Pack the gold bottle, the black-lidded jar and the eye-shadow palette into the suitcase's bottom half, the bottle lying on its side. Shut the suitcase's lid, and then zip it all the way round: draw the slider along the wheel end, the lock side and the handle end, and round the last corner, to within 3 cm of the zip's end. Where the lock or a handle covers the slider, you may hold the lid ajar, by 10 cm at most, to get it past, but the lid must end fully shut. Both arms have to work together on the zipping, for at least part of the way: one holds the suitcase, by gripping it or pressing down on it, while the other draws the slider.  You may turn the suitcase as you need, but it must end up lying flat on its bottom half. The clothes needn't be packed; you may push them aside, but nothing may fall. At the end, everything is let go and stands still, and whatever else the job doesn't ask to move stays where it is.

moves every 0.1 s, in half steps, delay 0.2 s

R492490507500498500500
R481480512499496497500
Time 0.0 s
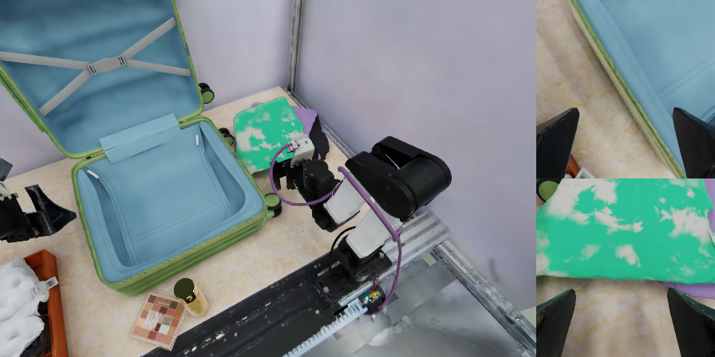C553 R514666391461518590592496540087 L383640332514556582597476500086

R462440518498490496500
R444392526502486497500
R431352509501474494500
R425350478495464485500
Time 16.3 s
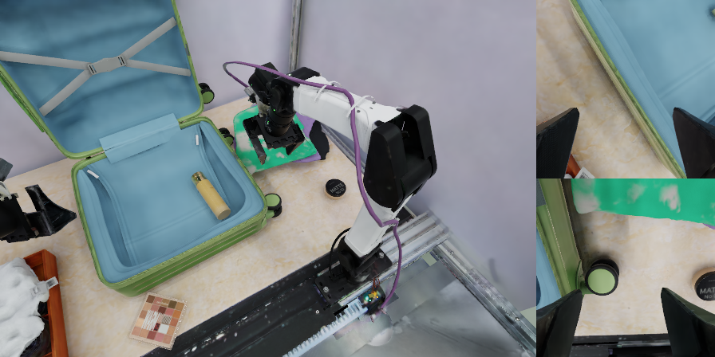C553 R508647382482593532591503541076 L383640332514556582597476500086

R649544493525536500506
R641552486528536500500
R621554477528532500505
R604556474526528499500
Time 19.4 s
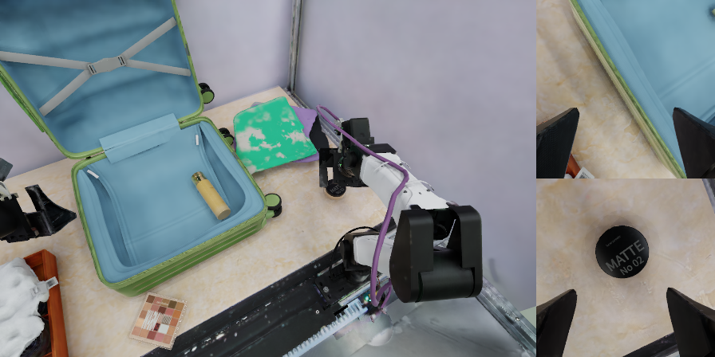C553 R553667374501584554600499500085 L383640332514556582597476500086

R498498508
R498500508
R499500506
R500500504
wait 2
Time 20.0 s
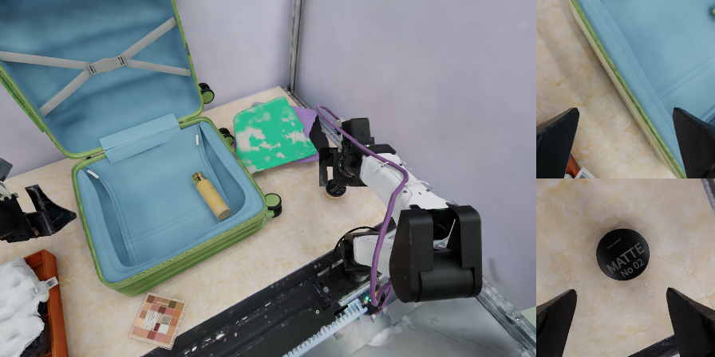C553 R553667375500583555600500500085 L383640332514556582597476500086

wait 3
R501510507
R499522513
R500544528
R499560538
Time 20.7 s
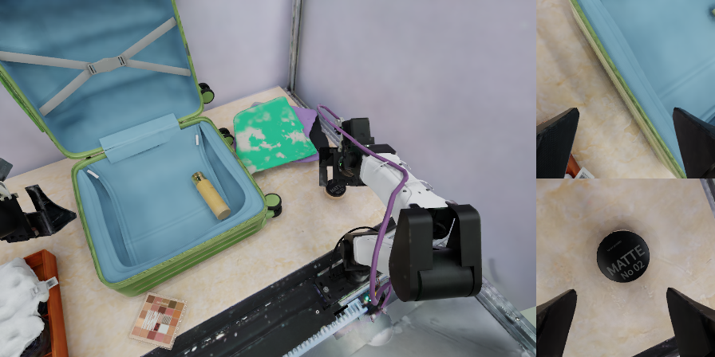C553 R553668375500583555600500500085 L383640332514556582597476500086

R499562538
R498554536509500500500
R498536531513498501500
R498526531513498501500
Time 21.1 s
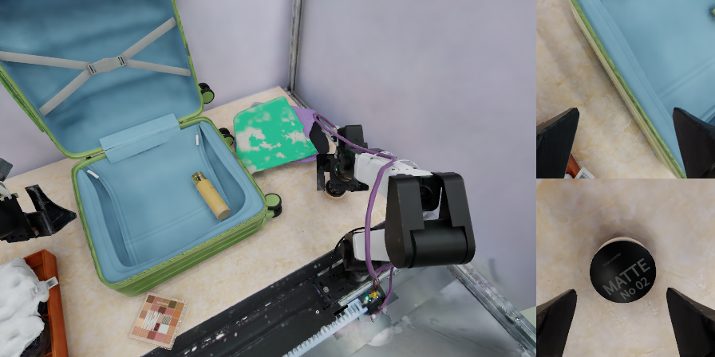C553 R553679377501586551600500499085 L383640332514556582597476500086

R499512527512498500500
R499502522509500500500
R498494515507500499460
R499492511504500500460
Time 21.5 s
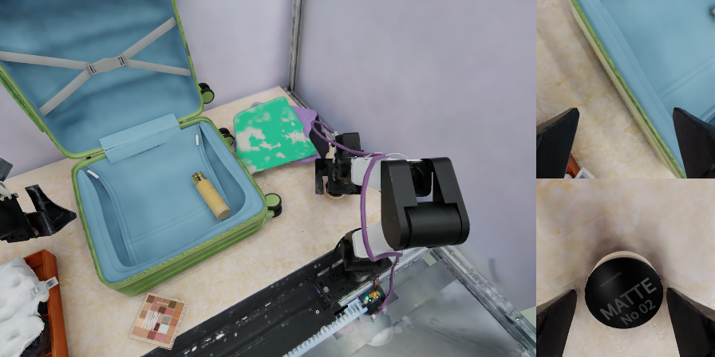C553 R553685380500585553600500499085 L383640332514556582597476500086

R499494506503498499460
R500496504503500499460
R500496504503498499460
R500496504503500499460
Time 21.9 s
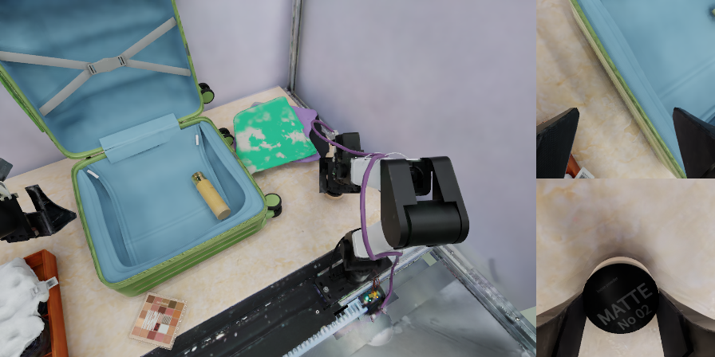C553 R553684381500584555600500499062 L383640332514556582597476500086

R502496504
R501496503
R501496503
R499496502
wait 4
R502482501
R500466500
R501422498 L514498499498502499500
R502380497 L531494497496502500500
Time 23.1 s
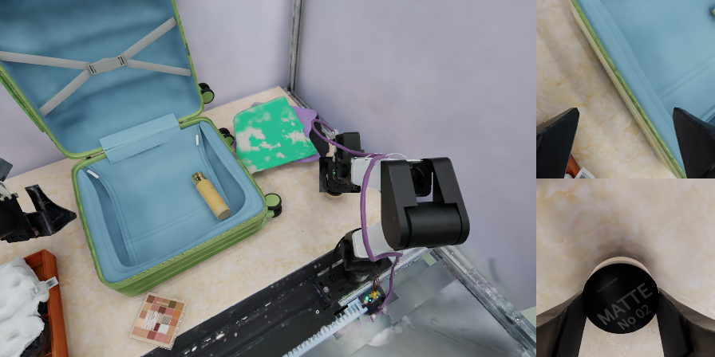C553 R552683381500583556600500499062 L383640332514556582597476500086

R495340504497496501490 L572488486488506498495
R488328498494492499490 L612480476480508498495
R445360499485476498490 L645470451477510501492
R408398503479460497490 L655468429474510501495
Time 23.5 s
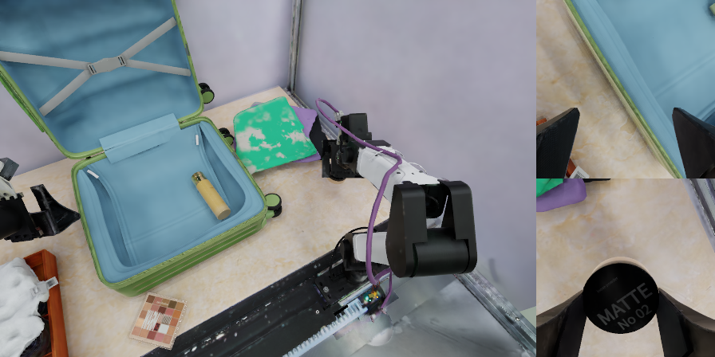C553 R552664385500579562600501499062 L388640332515559580597476499084

R363442507477446496490 L644486400469506506491
R346468512478440494490 L634510378464504507494
R336482501483440493490 L617544362459504511490
R332480496490442494490 L604560354458504513494
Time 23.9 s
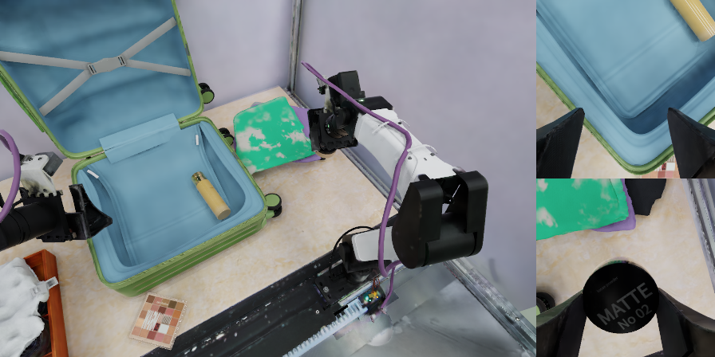C553 R537645390488580559598501518062 L413633325522565573597479490075

R328484487493444496490 L582582351462502518490
R326490482496446495490 L565596353467502522494
R330502472498448496490 L542614361472500525491
R330510463498448496490 L526624370477500528494
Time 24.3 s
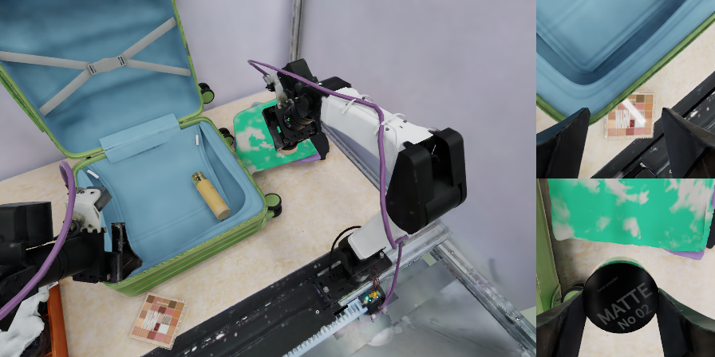C553 R510642390472582550588501548062 L432641304524577560597482483064

R333520454499450497490 L503626389484498528492
R331522453501450498490 L488624404490498529495
R334528440502452501490 L478594437498496524495
R338532429503452502490 L478566462501494519500
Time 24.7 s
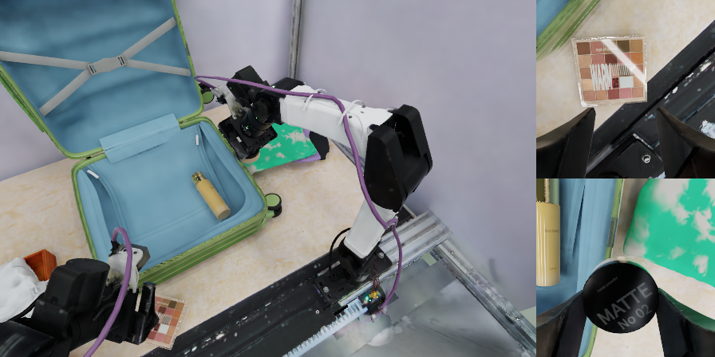C553 R484645383462584538572501570062 L440659283520585548597491476054

R345536412502454504490 L481530489505490512500
R349538401504454505490 L486514501504490509500
R360542398503458506490 L491506504503492506500
R372546397503460506490 L493504505502494504500
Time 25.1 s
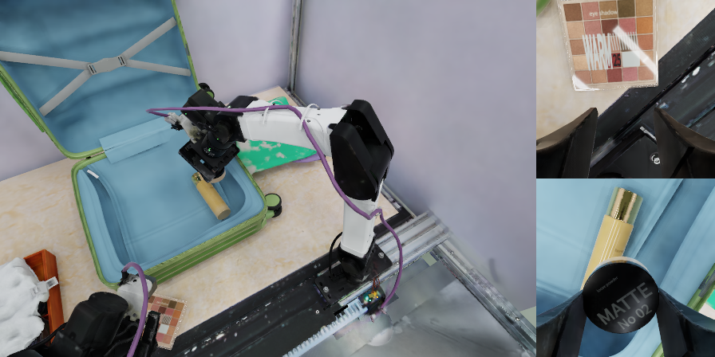C553 R461652370455585527552500585062 L438669275514587547597498475051

R402558421503470506490 L495504504502496504500
R426568444503478506490 L495504504
R452578475503488506490 L495504504
R474592490501494503490 L496502502
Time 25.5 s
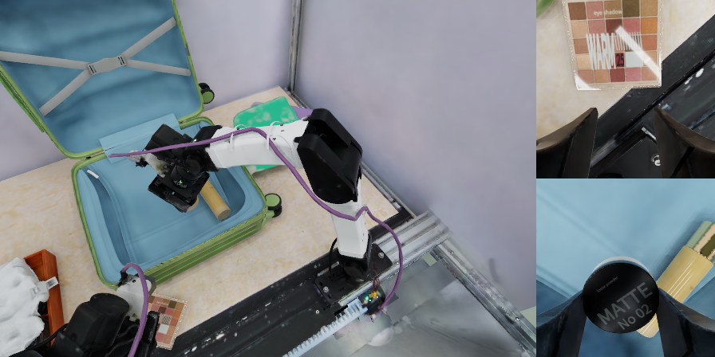C553 R445661354450585518535500594062 L437669275512587548597500476051

R487592495
R489582496
R489562496
R488548498
